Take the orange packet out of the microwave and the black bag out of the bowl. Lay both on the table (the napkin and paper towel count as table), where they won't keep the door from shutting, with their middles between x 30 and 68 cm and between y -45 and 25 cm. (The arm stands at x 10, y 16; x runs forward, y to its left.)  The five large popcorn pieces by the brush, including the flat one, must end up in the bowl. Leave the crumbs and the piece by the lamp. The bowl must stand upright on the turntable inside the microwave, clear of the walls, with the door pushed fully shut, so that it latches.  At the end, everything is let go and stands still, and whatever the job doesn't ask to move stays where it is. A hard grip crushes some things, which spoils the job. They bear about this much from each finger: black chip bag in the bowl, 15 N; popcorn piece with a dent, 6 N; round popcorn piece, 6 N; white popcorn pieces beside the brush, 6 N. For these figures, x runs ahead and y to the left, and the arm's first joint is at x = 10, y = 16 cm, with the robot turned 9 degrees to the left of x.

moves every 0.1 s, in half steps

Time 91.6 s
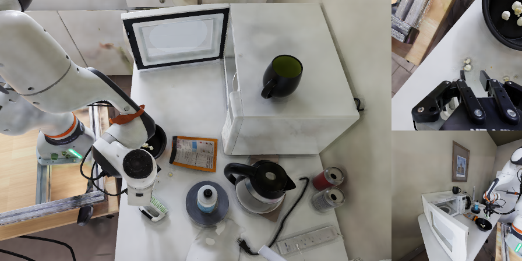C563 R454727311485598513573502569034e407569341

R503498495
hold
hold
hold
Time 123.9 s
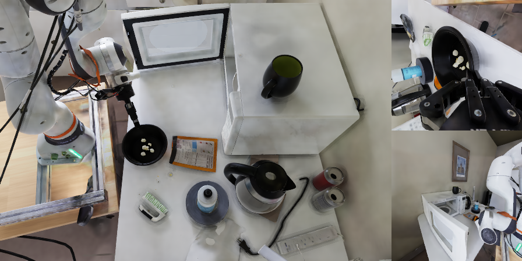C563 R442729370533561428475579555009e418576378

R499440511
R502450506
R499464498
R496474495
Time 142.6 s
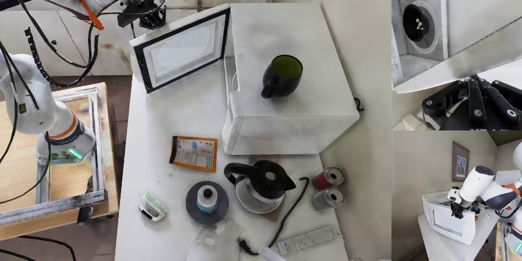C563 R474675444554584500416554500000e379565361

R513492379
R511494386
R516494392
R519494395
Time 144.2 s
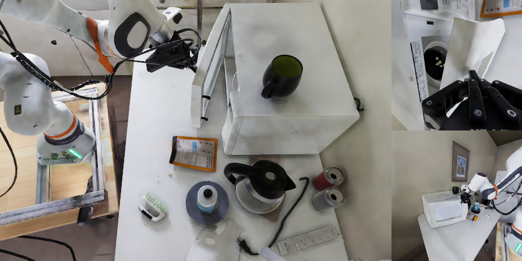C563 R504673396555583500417555501000e379565352

R581508461
R579508470
R574508477
R566508486
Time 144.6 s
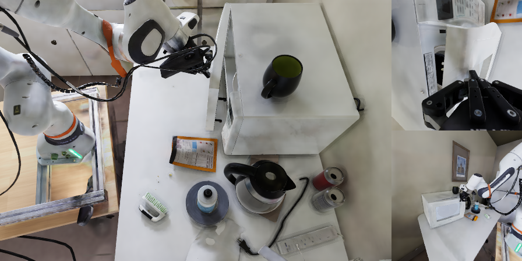C563 R514673391555583499417555501000e388564354

R562506491
R559506497
R558506499
R544506501
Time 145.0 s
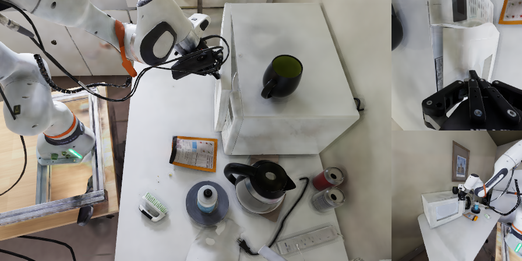C563 R522674390555584499416555500000e394565355

R540506502
R542502502
R547498501
R547498501
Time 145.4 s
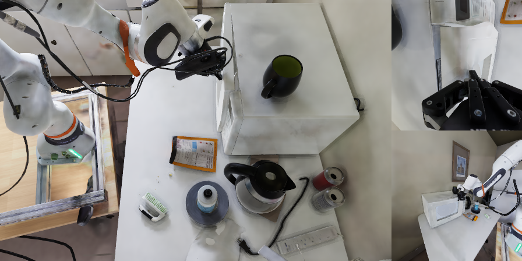C563 R524674390554584499416554500000e397565355

R548496500
R550496501
R550496501
R548496502
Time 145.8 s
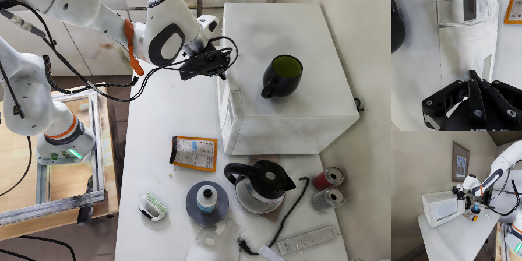C563 R527675390554584499416554500000e399566356

R542496502
R540494502
R540494502
R540494502
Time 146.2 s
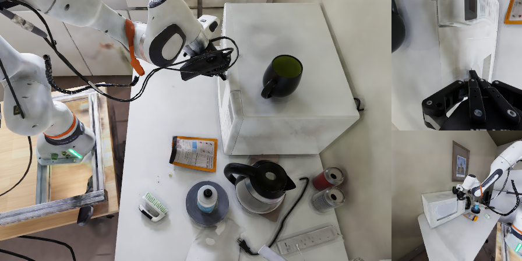C563 R527675390554584500416554500000e400566356

R540494502
R540494502
R540494502
R540494502
R540494502
R540494502
R540494502
R540494502
R540494502
R514492502
R488490502
R458486502
R429484501
R422484501
R406480501502502499540
R403476501502502499540
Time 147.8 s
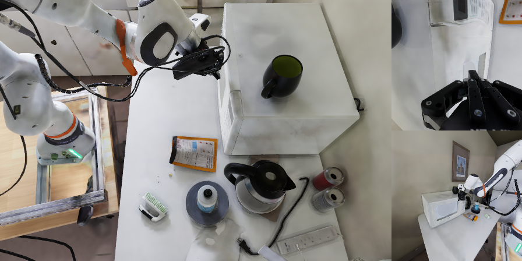C563 R520673390555584500416555499007e393565355

R405476499502502499540
R417480495500502500540
R425482493501504502540
R433484493500504503540
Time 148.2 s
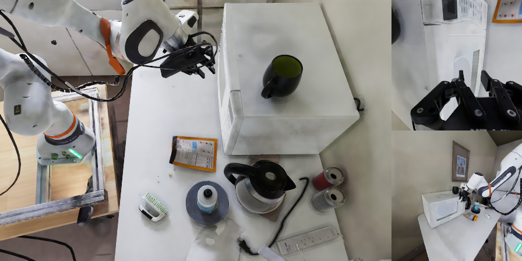C563 R513670391556583501417556498042e384564352

R440486492500506503540
R444486494500506503540
R448488493501506504532
R451490496501504504523
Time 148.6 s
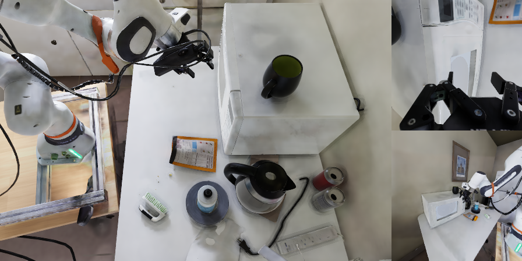C563 R509668390556583501417556499072e379565351

R452492495501504504515
R452492495501504504506
R458496493
R464498493
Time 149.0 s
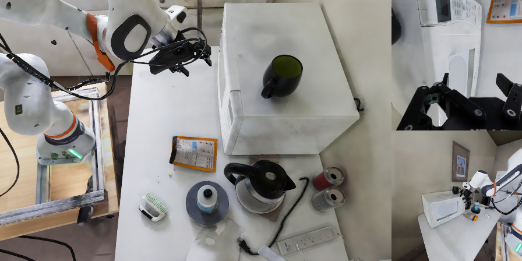C563 R506667391556583501417556500087e376565349

R468500492
R471502493
R472502494
R476500496
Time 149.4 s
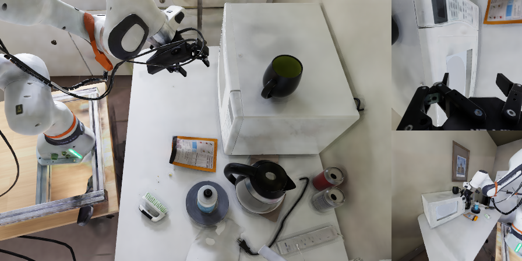C563 R504667390555583500417555501087e374565349

R483498495
R492498496
hold
hold
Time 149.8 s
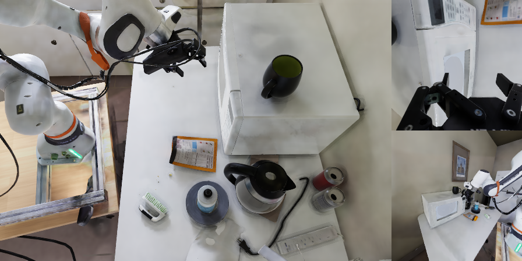C563 R502667390555584500416555501087e372566347

R504502502
R504502502
R504502502
R504502502
R504502502
R504502502
R504502502
R504502502
R504502502
R504502502
R504502502
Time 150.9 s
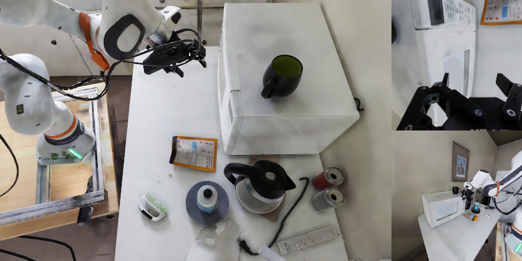C563 R502667390554584500416554501087e372566347

R504500502
R504498502
R504496502
R504498502
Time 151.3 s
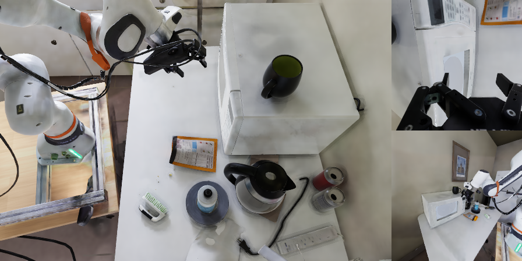C563 R502667390554584500416554501087e372566347

hold
hold
hold
hold
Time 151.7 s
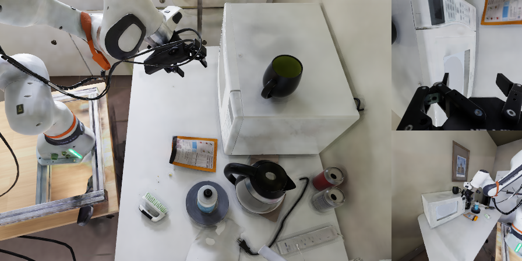C563 R502667390554584500416554501087e372566347

hold
hold
hold
hold
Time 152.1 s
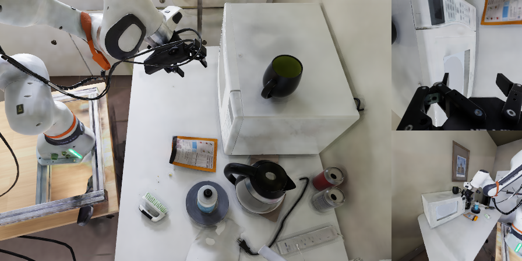C563 R502667390554584500416554501087e372566347

hold
hold
hold
hold
